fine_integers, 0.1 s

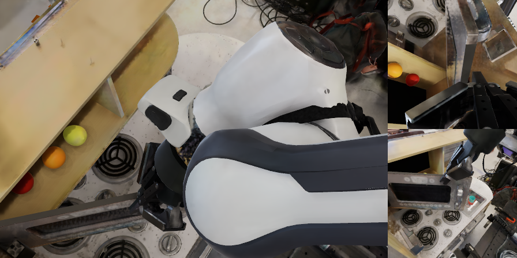R 500 139 406, 28 47 -83, -74 66 12, 0. Camera 363 206 970, 23 -34 -91, -82 -57 0
50045,13888,40556,-10298,24221,4651,34

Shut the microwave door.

52334,11901,40394,-9588,24288,4165,1
